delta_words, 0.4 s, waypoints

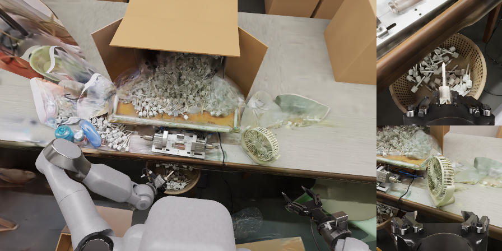R 446 971 222, -23 58 78, 96 1 28, 88. L -95 1252 340, 25 84 48, 71 18 -68, 18. Camera 1193, 2 88 47, 100 -2 0

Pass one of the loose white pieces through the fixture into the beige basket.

L down 110 away 14 tipnear 1 ccw 2 tipleft 1 close 12
